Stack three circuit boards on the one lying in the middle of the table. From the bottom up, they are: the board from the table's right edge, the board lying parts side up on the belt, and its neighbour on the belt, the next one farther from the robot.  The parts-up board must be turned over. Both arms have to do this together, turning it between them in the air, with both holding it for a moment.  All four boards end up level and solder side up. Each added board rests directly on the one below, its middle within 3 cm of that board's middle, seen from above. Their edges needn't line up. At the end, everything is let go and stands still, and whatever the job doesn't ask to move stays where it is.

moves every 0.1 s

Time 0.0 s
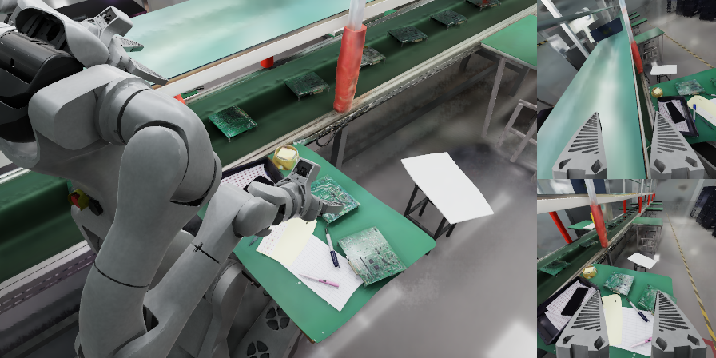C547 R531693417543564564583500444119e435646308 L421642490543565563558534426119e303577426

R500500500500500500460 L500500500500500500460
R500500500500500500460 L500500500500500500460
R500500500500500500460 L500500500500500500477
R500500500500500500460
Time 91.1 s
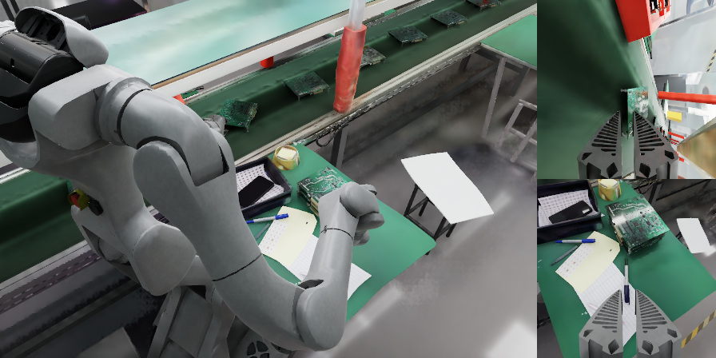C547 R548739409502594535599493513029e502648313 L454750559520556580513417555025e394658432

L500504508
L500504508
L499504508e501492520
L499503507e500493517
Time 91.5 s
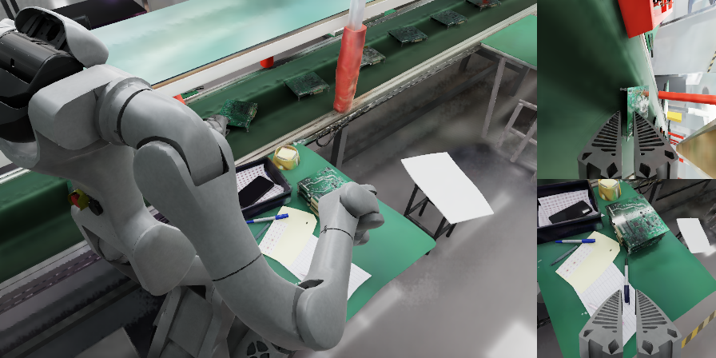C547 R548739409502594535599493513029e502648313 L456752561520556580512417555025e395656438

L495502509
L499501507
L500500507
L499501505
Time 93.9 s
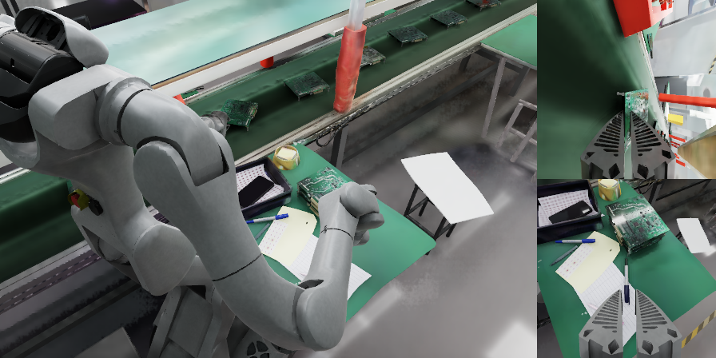C547 R548739409502594535599493513029e502648313 L455753567518557580512418556012e398648451

hold
hold
hold
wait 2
L498500496
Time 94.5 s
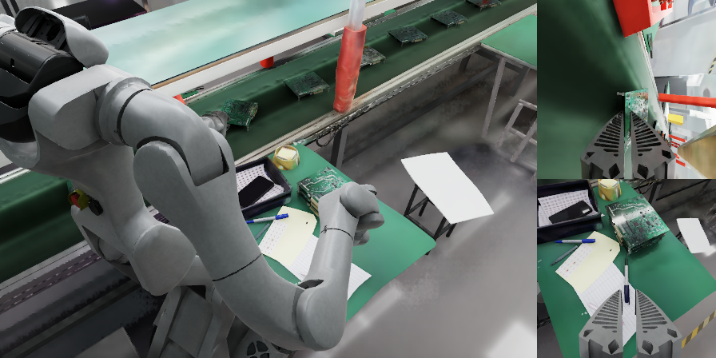C547 R548739409502594535599493513029e502648313 L456752568518556580512417555012e397649450

L496500493
L493504486
L492505484
L492505484
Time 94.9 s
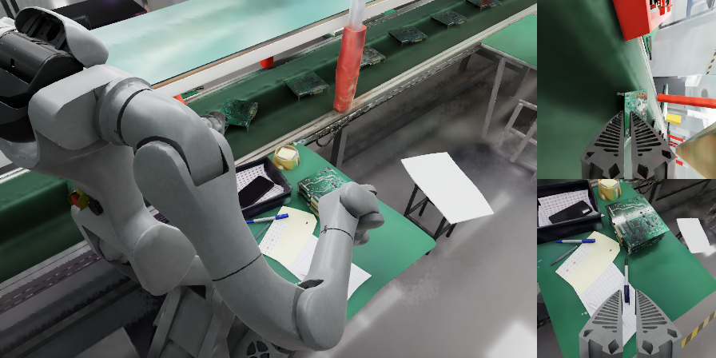C547 R548739409502594535599493513029e502648313 L454751565518556581511417555012e394654443

L493505486
L493505487
L494505488
L494505488
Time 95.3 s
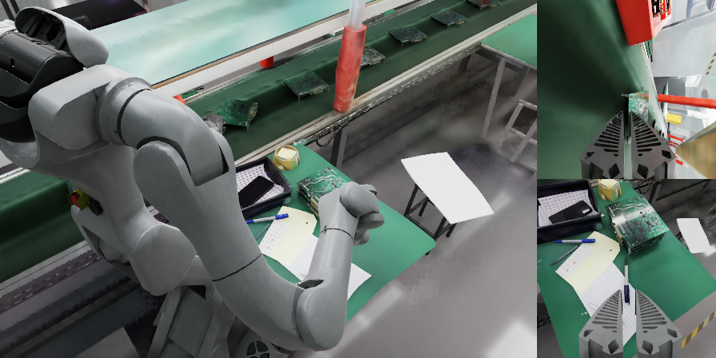C547 R548739409502594535599493513029e502648313 L452751561518556581511417555012e391657438

L495505489
L495504490
L496504490
L497504492
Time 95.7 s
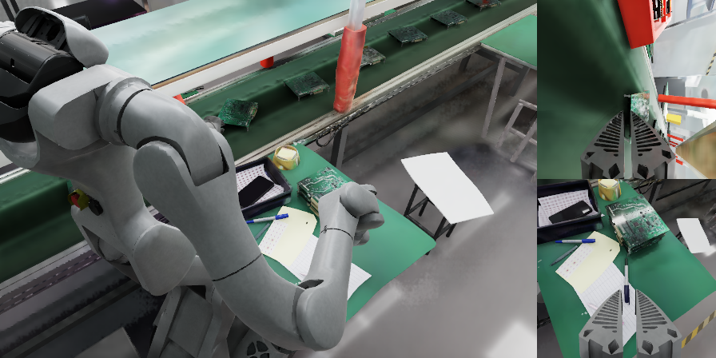C547 R548739409502594535599493513029e502648313 L450751559518556581511417555012e389658434

L497504492e493501499
L497504493e492501499
L491504495
L494504494
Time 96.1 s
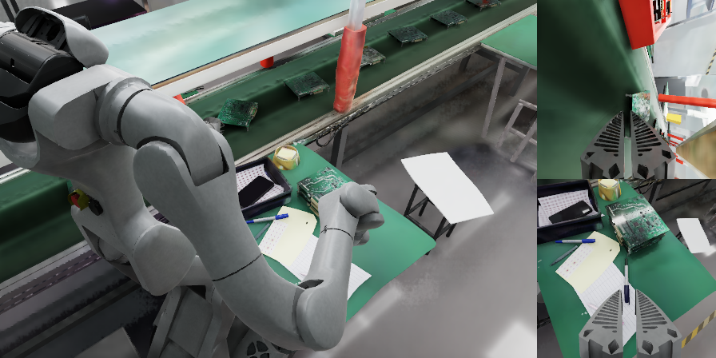C547 R548739409502594535599493513029e502648313 L450751557518556581511417555012e388659434

L496504494
L497504494
L497504494
L497504494
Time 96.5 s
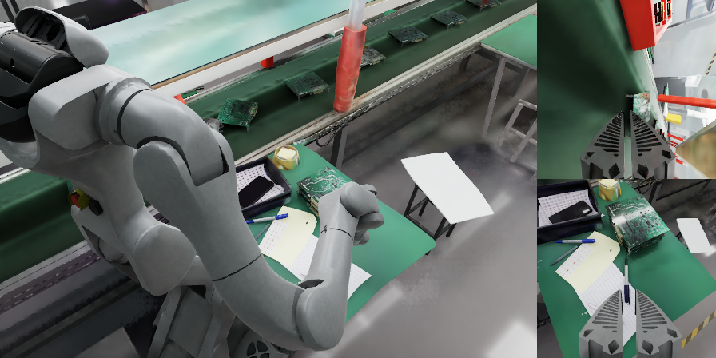C547 R548739409502594535599493513029e502648313 L449752556518556581511417555012e387659432

L497504494
L497503495
L497503495
L498503495
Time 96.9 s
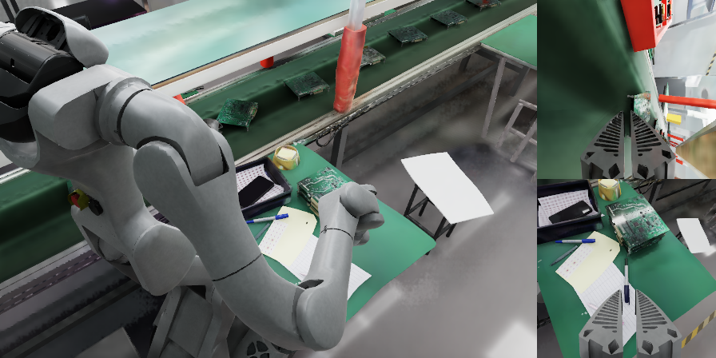C547 R548739409502594535599493513029e502648313 L449752555518556581511417555012e386660431

L497504494
L497504494
L497504494
L498503495e495500501
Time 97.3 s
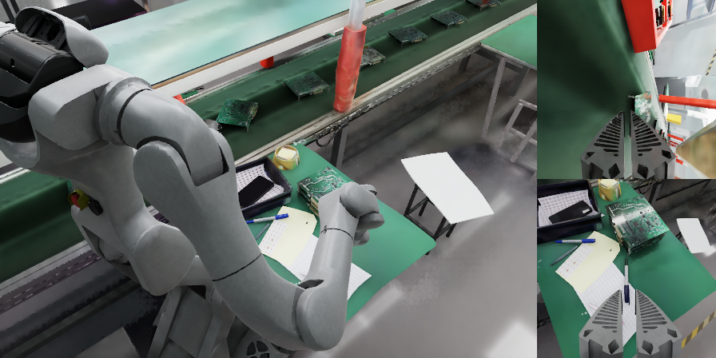C547 R548739409502594535599493513029e502648313 L449752554519556581511417555012e385660430

L499503496500500500520e496500503
L495503499500500501520
L497503498499500501512
L498504498
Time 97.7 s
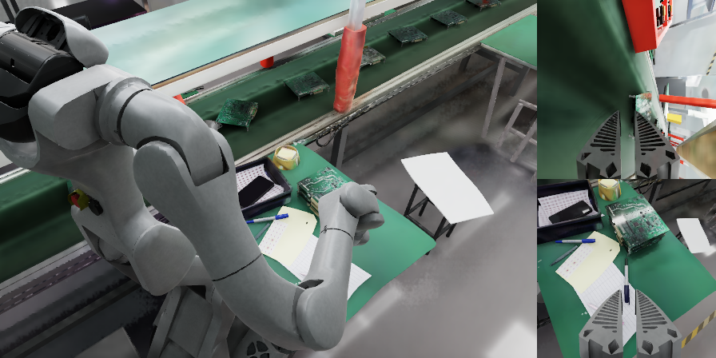C547 R548739409502594535599493513029e502648313 L448752554518556581511417555030e384660431

L499502499
L499502499
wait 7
L500497504501500500500e501500500
L499491515503500500500e505499502
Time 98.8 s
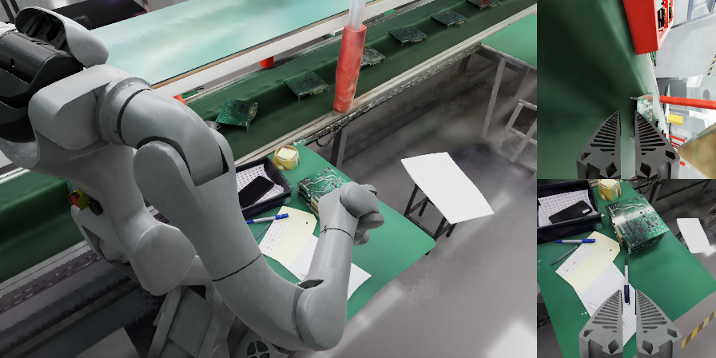C547 R548739409502594535599493513029e502648313 L447753553518557580511418556030e384660431

L502484526504501499500e511498504
L509483528504502499500e516497504
L516488522502503498500e520496504
L524497511500504497500e521495503
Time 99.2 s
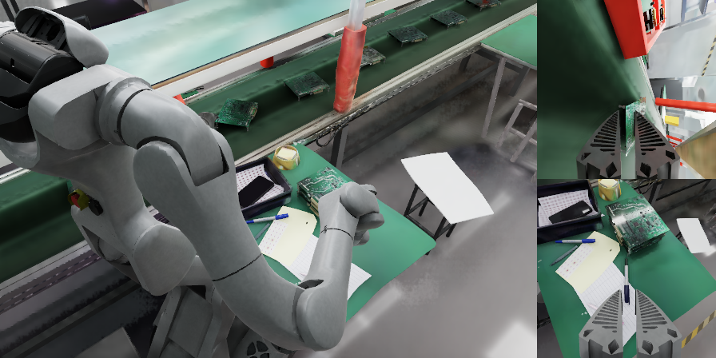C547 R548739409502594535599493513029e502648313 L445750564518554582513416552030e390659432

L530502502498505497500e520495502
L533505495497506497500e517496501
L526502495498505497500e512497500
L517498497500503498500e506499500
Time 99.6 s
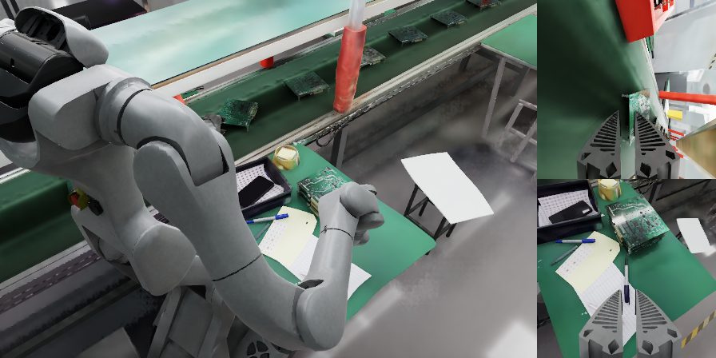C547 R548739409502594535599493513029e502648313 L452752562524556579513418555030e395658433

L509496500
L505497501
L503497502
L503496502
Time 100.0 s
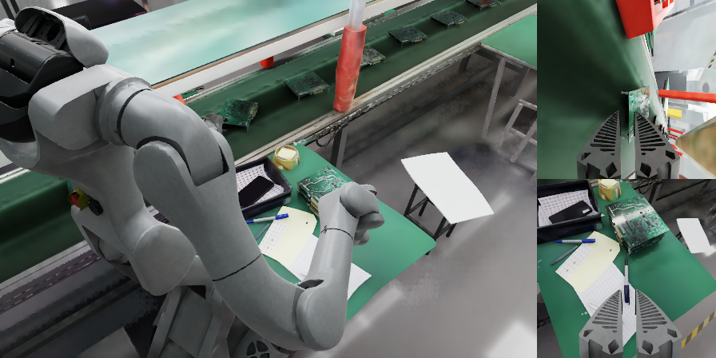C547 R548739409502594535599493513029e502648313 L454752562524556579513417555030e395658433

L502497501
L502498501
hold
hold
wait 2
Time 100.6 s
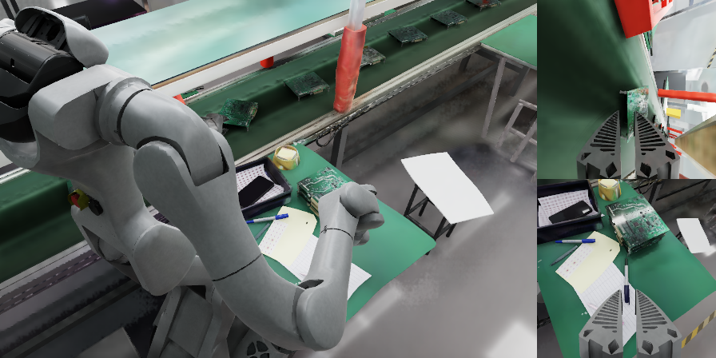C547 R548739409502594535599493513029e502648313 L454751563525556579513417554030e395657433

L502504501500499499488
L505508503500499498488
L503506509499499499494
L500502516
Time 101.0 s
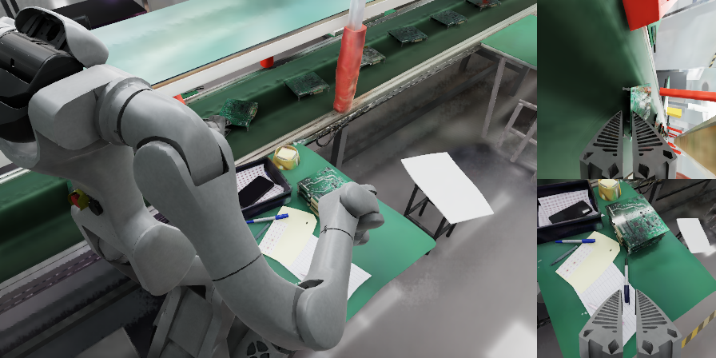C547 R548739409502594535599493513029e502648313 L457754564526556579512417555017e396655439

L499499516
L498498512
L497498509
L497499508
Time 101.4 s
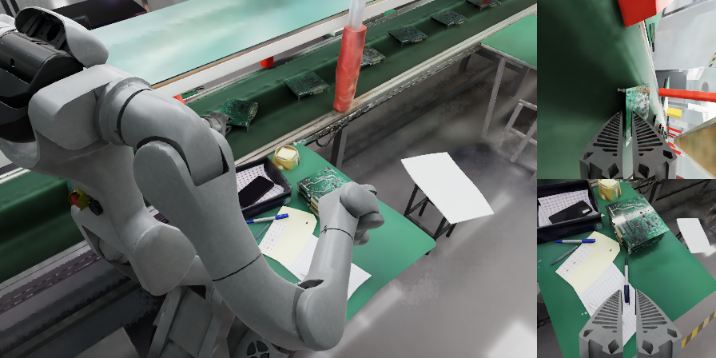C547 R548739409502594535599493513029e502648313 L458754567526556579512417555018e396652446

L497500507e499485525
L497499506500498500482
L490501505501498502482
L493500503500499501489e499502498
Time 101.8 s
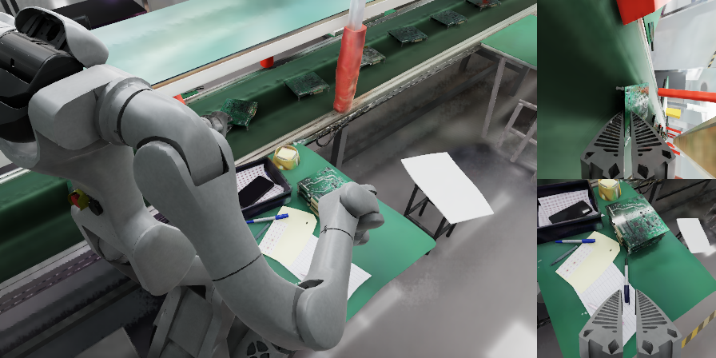C547 R548739409502594535599493513029e502648313 L458753568526555579512417554012e396647454

L494501502500499500489e499505493
L498503498499499500489e500502498
L498504493
L496502492
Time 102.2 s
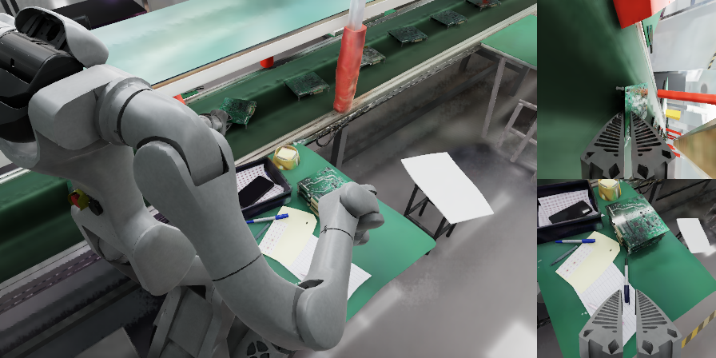C547 R548739409502594535599493513029e502648313 L457752569525555580511417554011e396650449

L492504487e493518471
L490506484e490515474
L482508485
L480506489500498502492
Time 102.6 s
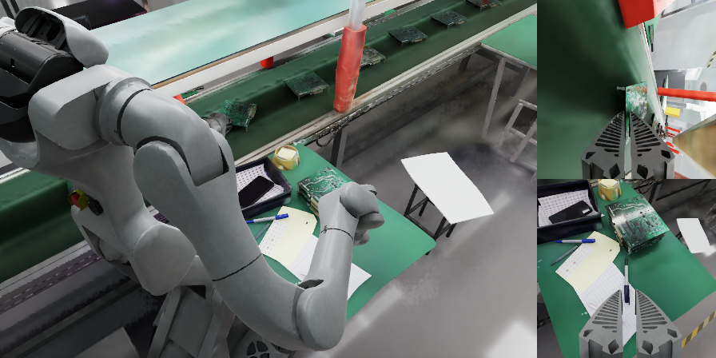C547 R548739409502594535599493513029e502648313 L458752564526555579511417554008e394655440

L483505490500499501492
L484505492500499501492
L485505492
L486504493
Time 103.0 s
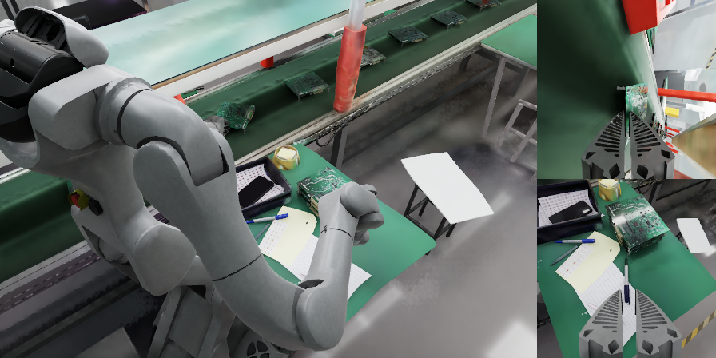C547 R548739409502594535599493513029e502648313 L456752561526555580511416554008e393658434

L486504494
L486504495e491504494
L487504496e490503497
L478504500500498503492
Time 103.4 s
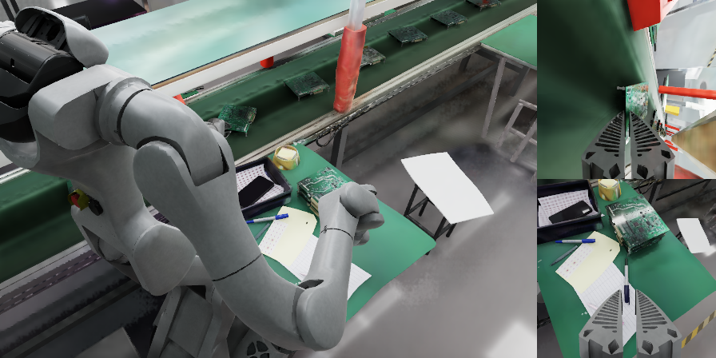C547 R548739409502594535599493513029e502648313 L458753557528555579511417554008e391659432

L477503502500497503492
L480502502500498502492
L482502501
L483502501
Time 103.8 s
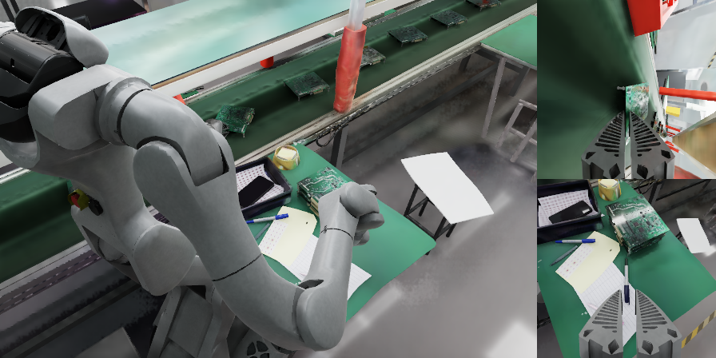C547 R548739409502594535599493513029e502648313 L455753556527555579511417555008e389660430

L484502501
L485502501e493501501
L485502501e492501502
L478501505501498503493
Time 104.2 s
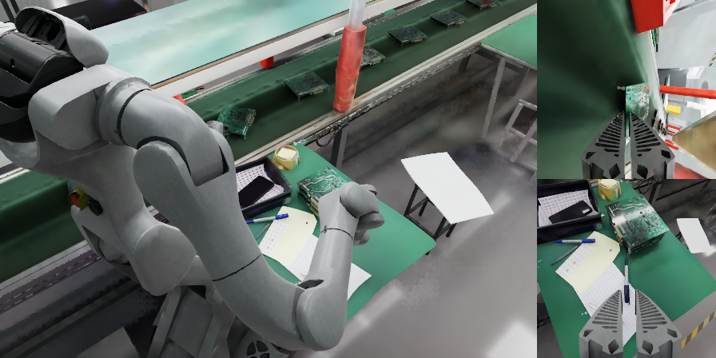C547 R548739409502594535599493513029e502648313 L456753554528556578511417555008e387660430

L478500506501497503493
L480500505501497503493
L482500505501497502493
L482500505501498502493
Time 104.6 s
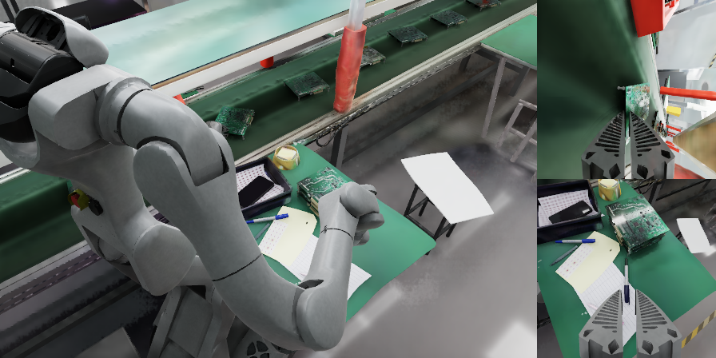C547 R548739409502594535599493513029e502648313 L455753553527556578511417555008e387660429

L482500504501498502493e492501500
L482500503501498502493e492501500
L480500506502498503493
L480500508501498503525
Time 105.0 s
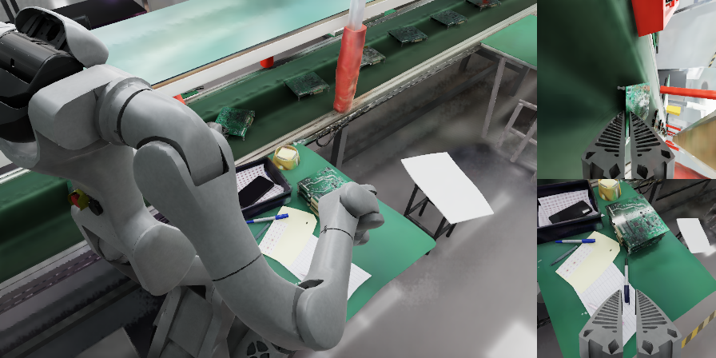C547 R548739409502594535599493513029e502648313 L455754552528556578511417555009e385660429

L481499508501497502525
L482498509501497502520
L484497510502498502500
L491497507
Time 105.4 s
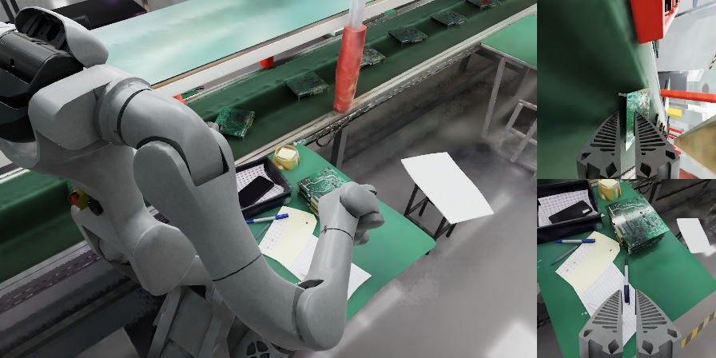C547 R548739409502594535599493513029e502648313 L451754553525556579511417555030e385661429

L495497504
L498498503
hold
hold
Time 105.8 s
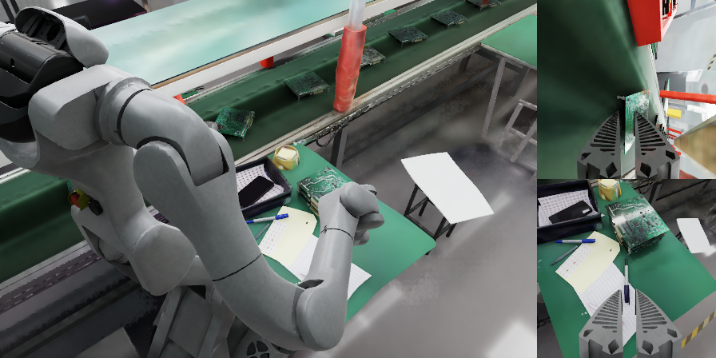C547 R548739409502594535599493513029e502648313 L450754554525556579512417555030e385661429

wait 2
L505497498506499499500
L511496496511499499500
L511499493511498500500
L508500500506499500500
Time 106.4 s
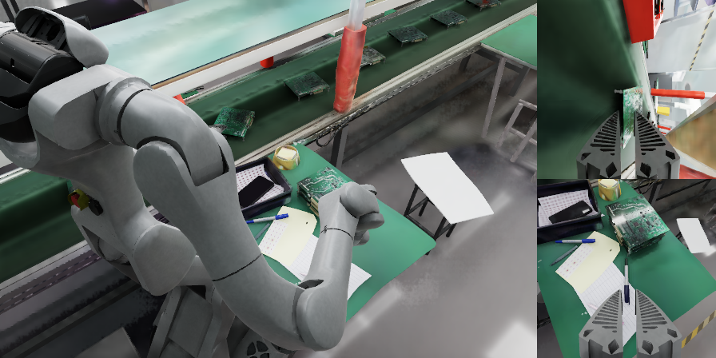C547 R548739409502594535599493513029e502648313 L454752552524545586510410543030e389659431

L504501506
L501500511
L501501511
L502500511
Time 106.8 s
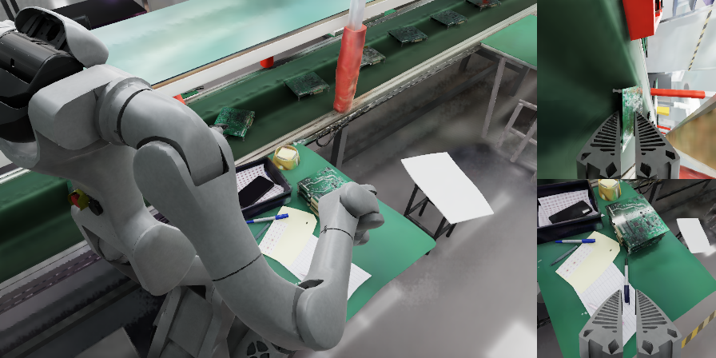C547 R548739409502594535599493513029e502648313 L455753555524544586511410543030e392657436

L502500512
L501493509501500499500
L501487507503500499500
L500486504505500499500e496502498
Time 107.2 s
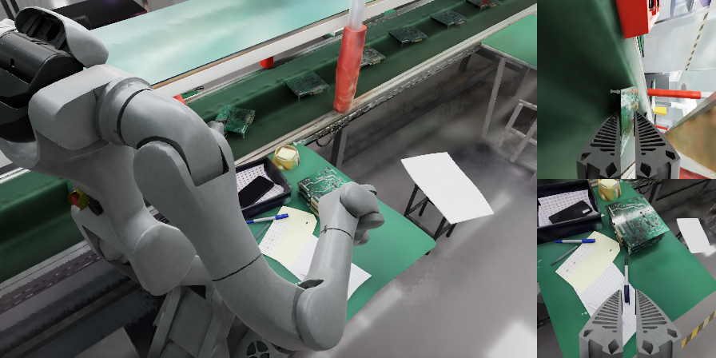C547 R548739409502594535599493513029e502648313 L456749559525541588509409540031e392656439

L499489501504500499500
L494490503503499500500
L495489504504499500500
L497488504504499500500e499500501
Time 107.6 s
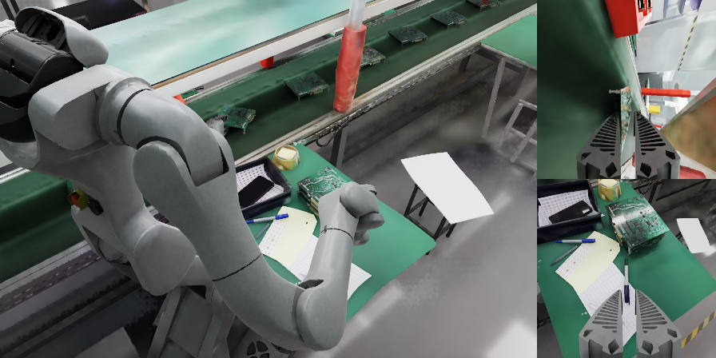C547 R548739409502594535599493513029e502648313 L457744560526536590508407535031e391657438

L498488504504499500500
L494493502
L495498498
L496500497500499500469
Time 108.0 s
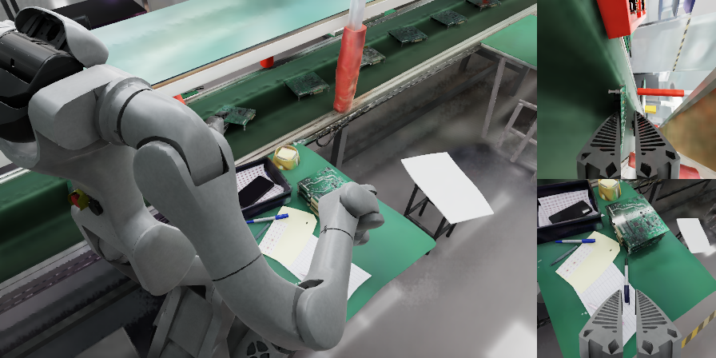C547 R548739409502594535599493513029e502648313 L456741561525533591508405532031e391657437

L497502498499499500469
L497502499499500500487
L497502499
L498503499
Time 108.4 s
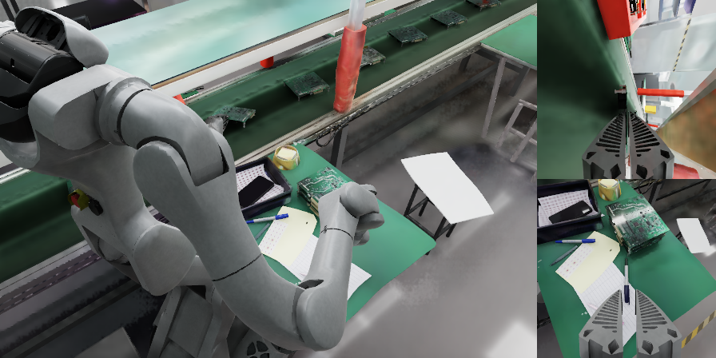C547 R548739409502594535599493513029e502648313 L456741560525533591507406532004e390657436

L499503499
L499496497
L498490496
L497486495
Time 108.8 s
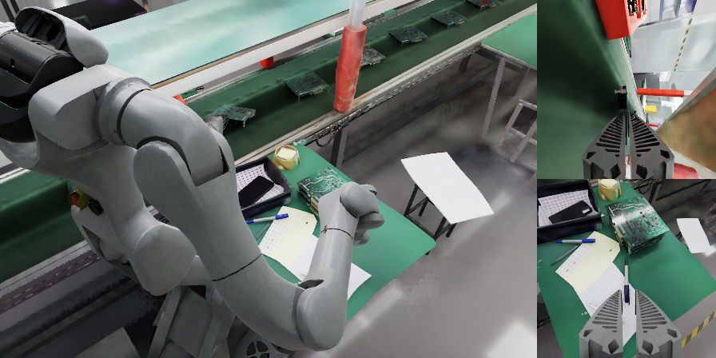C547 R548739409502594535599493513029e502648313 L456739559526534591507406533004e388659433

L497485496
L498485496
L498490497
L498495498
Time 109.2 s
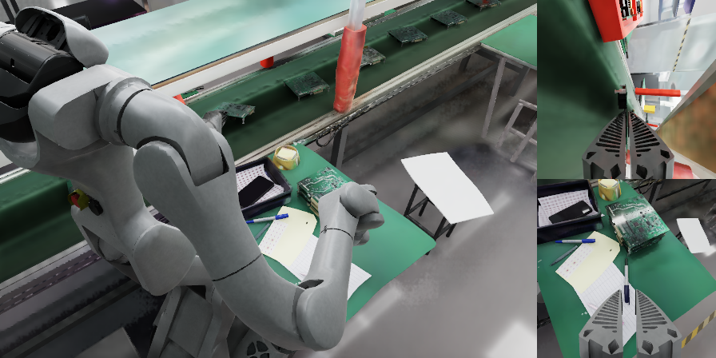C547 R548739409502594535599493513029e502648313 L455735558526534591507406533004e385661428

L498498499
hold
hold
L500498501
L500498501
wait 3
L506497499501501500496
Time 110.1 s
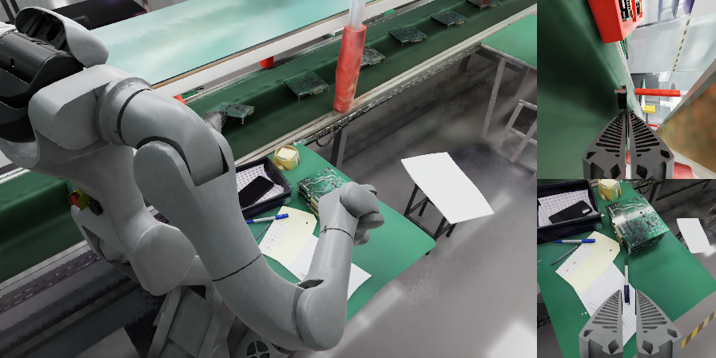C547 R548739409502594535599493513030e502648313 L455734558526534591508406533004e385661427

L512496497501503500496
L511496497501503499496
L511496497501503499496
L513497495501504499496
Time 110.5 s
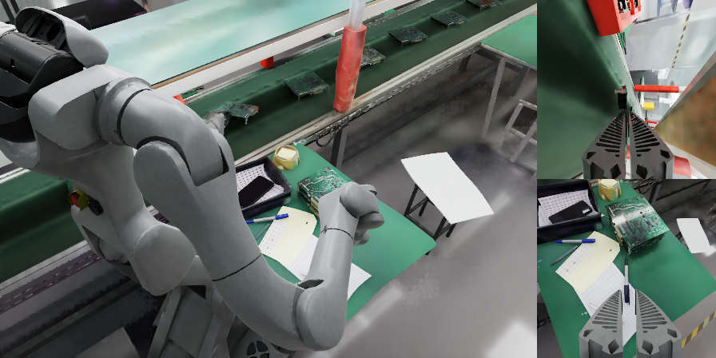C547 R548739409502594535599493513030e502648313 L460733556529532590508405531004e385661427

L515496495501505499496
L511496496500504500496
L511496496500503500496
L513497495500504499496
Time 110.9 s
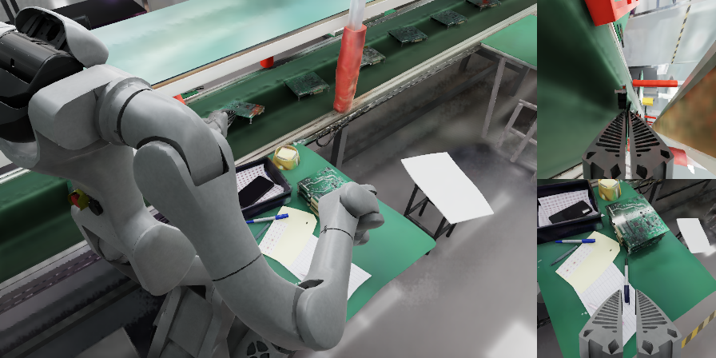C547 R548739409502594535599493513030e502648313 L464731555533532589509405530004e385661427

L515498494501505499496e496499505
L512498495501504499496e496499505
L508498497500503500496
L509497496500503500496
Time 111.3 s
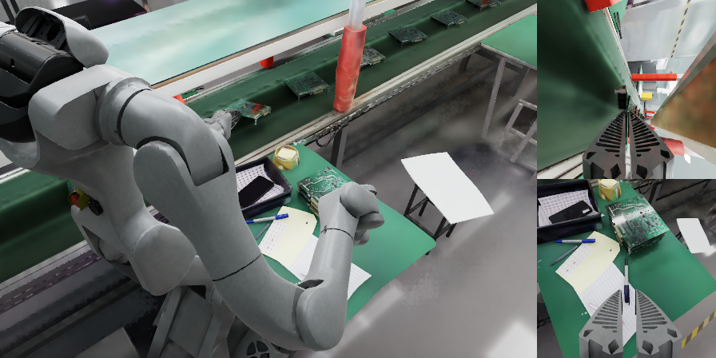C547 R548739409502594535599493513030e502648313 L469730553538531587510405529004e384661428

L511498494500503499496
L510499494500503500496
L510498494501503500496
L509498495501503500496
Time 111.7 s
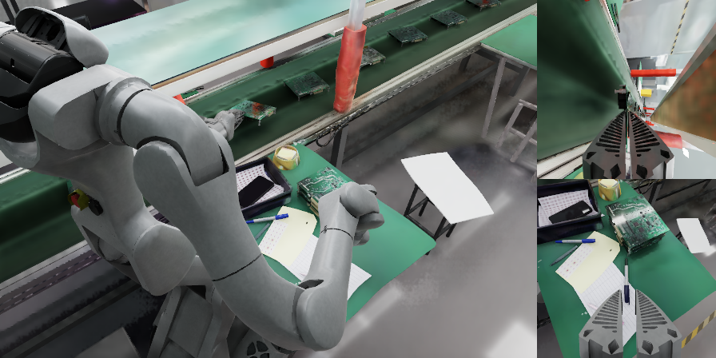C547 R548739409502594535599493513030e502648313 L473729551541530586511405528004e383661428

L507499496
L506499496500503499496
L507499496
L506499496
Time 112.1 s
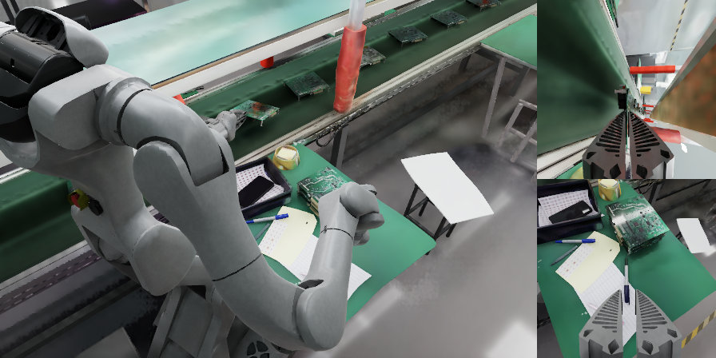C547 R548739409502594535599493513030e502648313 L475728550544529585512404527004e383661428

L506500496500502500496
L506500497
L505500497
L504500497500502500496
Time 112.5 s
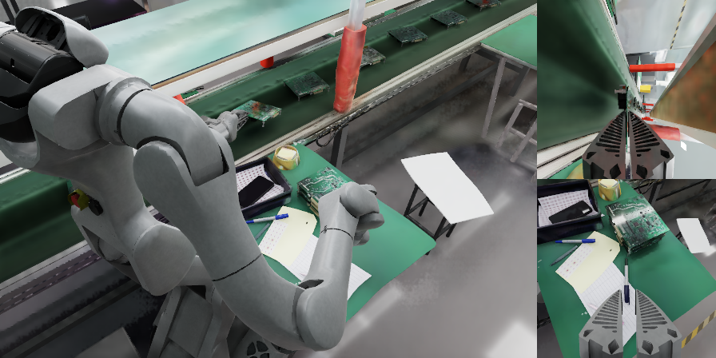C547 R548739409502594535599493513030e502648313 L477728549545529584512404527004e383661428

L504500497
L504500497
L504500497
L504500498500502499496
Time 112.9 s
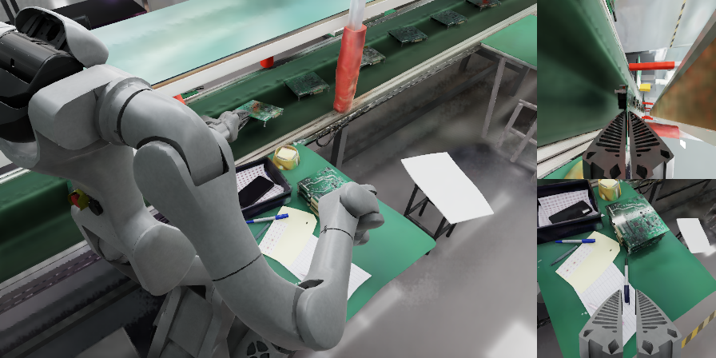C547 R548739409502594535599493513030e502648313 L479727548546529584512404526004e383661428

L503501498
L502501498
L502500498
L503500498
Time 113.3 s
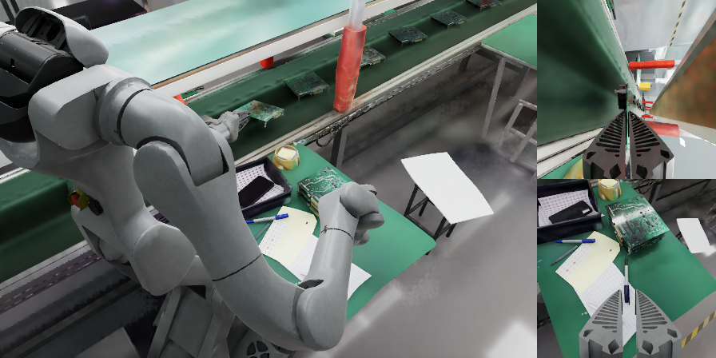C547 R548739409502594535599493513030e502648313 L479727548547529583512404526004e383661428

L504500497500501500496
L504500498
L503500498
L503500498500501500496
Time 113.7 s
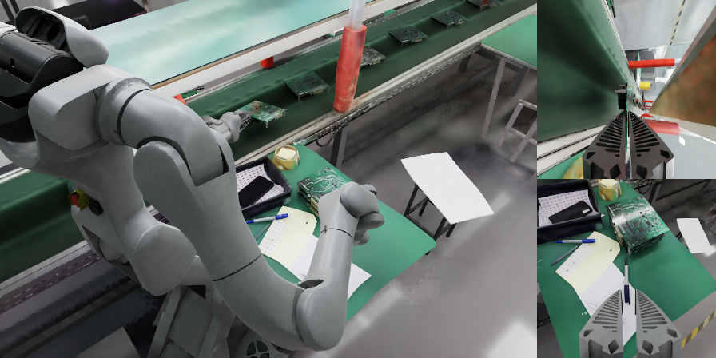C547 R548739409502594535599493513030e502648313 L481727547548529583513404526004e383661428

L502500499
hold
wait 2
L506499496500502499496
L510498493500504499496
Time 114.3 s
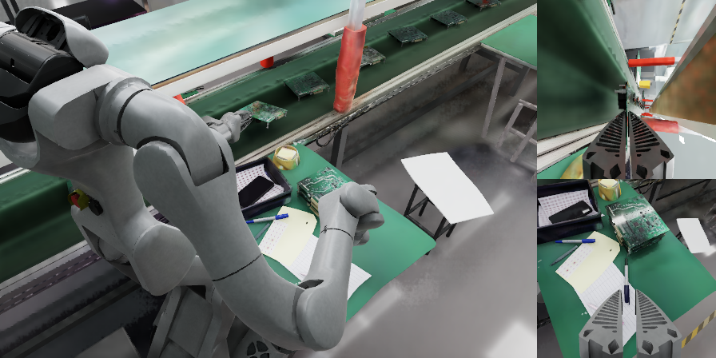C547 R548739409502594535599493513030e502648313 L482727546550528582513404525004e383661428

L512497491500504500496
L511498491500504500496
L511498490500504500496
L511498490500504500496
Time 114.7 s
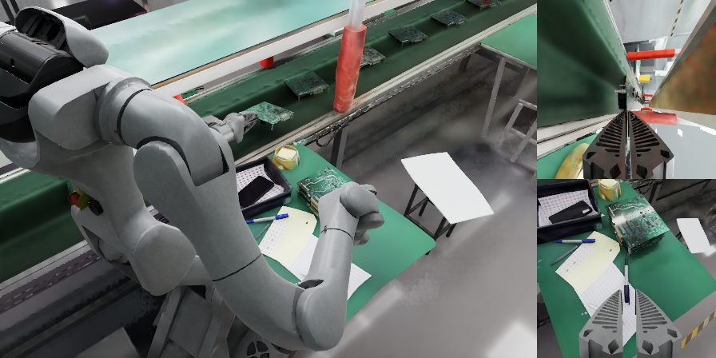C547 R548739409502594535599493513030e502648313 L487725543554528579514404524004e382661427

L511498490500504500496
L511498490501504500496
L511498491501504499496
L512498491500503499496
